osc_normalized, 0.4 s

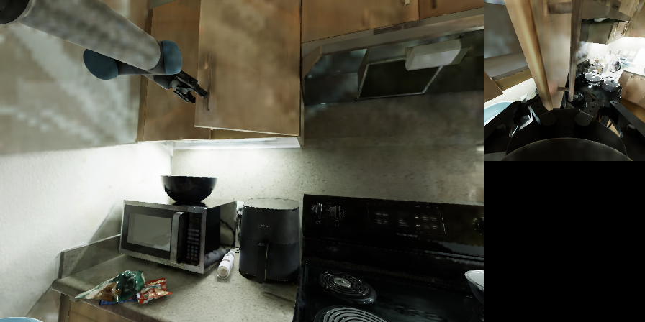R 455 68 671, 63 -64 -44, -71 -70 0, 85. Camera -92 -301 420, 93 37 7, 37 -93 4

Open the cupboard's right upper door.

[-0.213, -0.166, 0.001, 0.001, -0.002, -0.063, -0.99]
